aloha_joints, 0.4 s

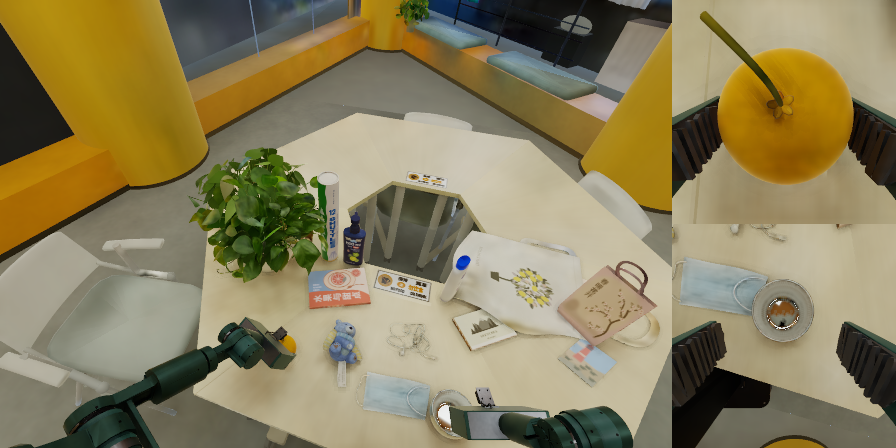R joints -126 99 91 -129 -10 74 9, 241 -301 202, 32 -1 -95, 0 -100 1, 80. L joints 58 102 -65 -24 -7 35 3, 453 165 37, 27 -25 -93, -67 -74 1, 75. Torso joints 177. Base. Camera 61 0 1003, 69 0 -73, 0 -100 0
[1.016, 1.786, -1.128, -0.413, -0.117, 0.610, 0.047, 0.94, -2.199, 1.733, 1.580, -2.254, -0.168, 1.300, 0.160, 1.00, 0.177, 0.000, 0.000, 0.000]

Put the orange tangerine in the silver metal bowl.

[1.039, 1.778, -1.128, -0.491, -0.114, 0.665, 0.046, 0.68, -2.199, 1.733, 1.580, -2.254, -0.168, 1.300, 0.161, 1.00, 0.177, 0.000, 0.000, 0.000]
